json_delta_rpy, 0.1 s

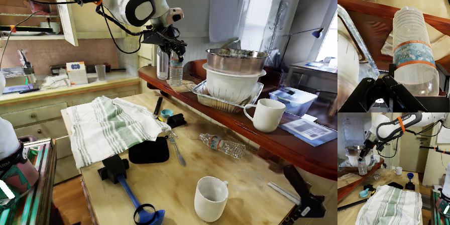R 681 151 332, 50 16 -85, -35 94 -3, 62. Camera 276 -593 489, 40 79 -46, 90 -43 4

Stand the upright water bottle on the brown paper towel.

{"arm": {"position": {"x": 14.6, "y": 14.6, "z": 2.1}, "rotation": {"roll": -0.1, "pitch": -0.1, "yaw": 0.0}, "grip": 0.26}}
